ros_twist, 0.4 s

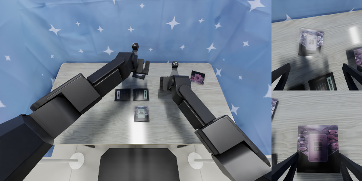R 576 -160 50, 49 -2 -87, -6 -100 -1, 75. L 644 12 95, 40 -29 -87, -25 -95 20, 99. Base. Camera 217 23 610, 50 0 -87, 0 -100 0

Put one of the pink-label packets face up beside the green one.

right_twist: {linear: {x: -0.266, y: 0.055, z: 0.000}, angular: {x: -0.05, y: -0.01, z: 0.09}}
right_gripper: {position: 0.065}
left_twist: {linear: {x: 0.083, y: -0.019, z: -0.105}, angular: {x: 0.48, y: -0.07, z: -0.18}}
left_gripper: {position: 0.100}
cmd_vel: {linear: {x: 0.000, y: 0.000}, angular: {z: 0.000}}
